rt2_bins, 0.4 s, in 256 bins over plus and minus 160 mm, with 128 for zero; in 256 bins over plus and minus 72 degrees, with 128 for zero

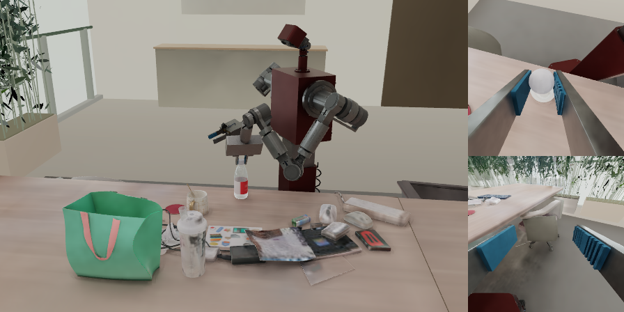R 291 -385 130, 94 1 -34, 1 -100 -1, 74. L 310 72 170, -14 -61 -78, -97 23 0, 28. Camera 951 1740 846, -32 -88 -34, -94 34 0

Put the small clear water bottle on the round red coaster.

0 128 128 128 128 128 128 0 129 128 135 128 128 128 255
